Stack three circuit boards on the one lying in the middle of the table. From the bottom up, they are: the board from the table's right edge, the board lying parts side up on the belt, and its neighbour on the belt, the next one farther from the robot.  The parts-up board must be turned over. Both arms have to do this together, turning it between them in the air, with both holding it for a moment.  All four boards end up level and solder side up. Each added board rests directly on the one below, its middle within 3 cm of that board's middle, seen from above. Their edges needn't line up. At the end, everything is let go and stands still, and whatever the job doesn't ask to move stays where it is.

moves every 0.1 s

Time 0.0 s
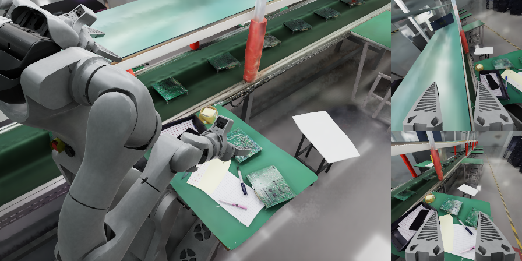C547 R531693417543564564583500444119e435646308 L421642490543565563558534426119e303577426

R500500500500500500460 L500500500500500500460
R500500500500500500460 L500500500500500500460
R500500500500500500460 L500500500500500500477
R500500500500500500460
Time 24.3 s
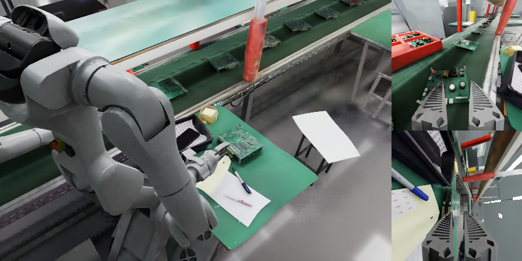C547 R531737449557528577522404519033e486658321 L410746497526563573593504464077e338647379

L504501515501496496500e514508501
L505497506
L503497503
L503497503
L503497503
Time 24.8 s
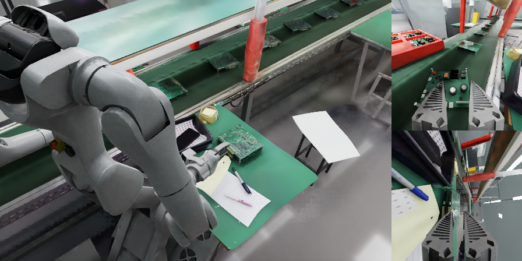C547 R531737449557528577522404519033e486658321 L410747500524562574595501468077e341649379

L503497503
L502498502
L501499501
hold
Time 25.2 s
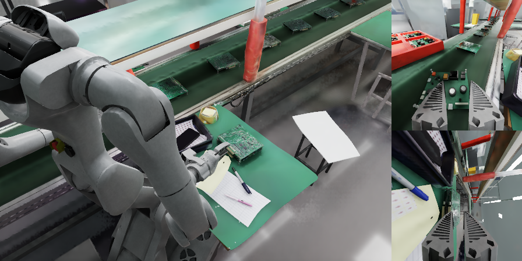C547 R531737449557528577522404519033e486658321 L410746500525562575595501468077e341650379

hold
L501505500
L502511500
L502510500500501500500
L502507500
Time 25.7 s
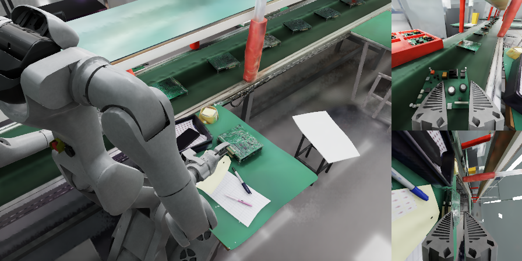C547 R531737449557528577522404519033e486658321 L411750500525562575594501467077e342651380

L501507500
L500508500
L501508500
L501508500
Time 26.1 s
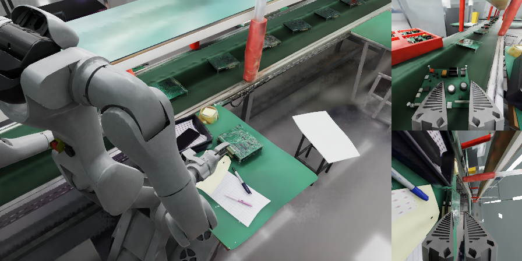C547 R531737449557528577522404519033e486658321 L411753500525561575594501467077e343651381

L501509500
L501506500
L501502500500500500460
L501500500500500500460
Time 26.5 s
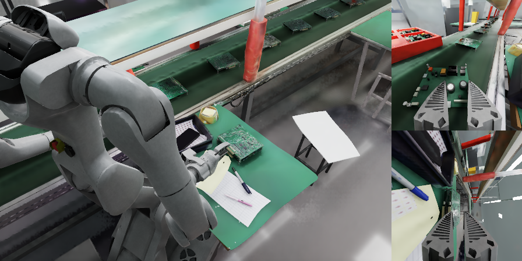C547 R531737449557528577522404519033e486658321 L411754501526561575594501467065e343652382

L499499498499500500460
L499501498499500500460
L499500498500500500460
L500495498
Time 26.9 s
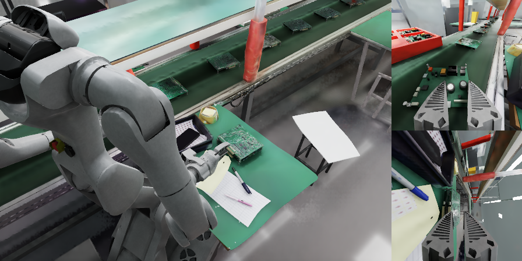C547 R531737449557528577522404519033e486658321 L411754500526561575594501467065e343652382

L501489498
L503486497
L502486496
L502487496
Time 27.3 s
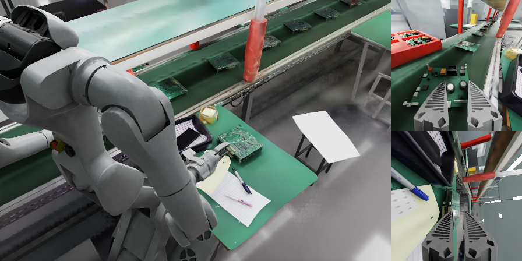C547 R531737449557528577522404519033e486658321 L413748500526561575594500466065e342650380

L501490497
L500495498
L498499499
L498501499
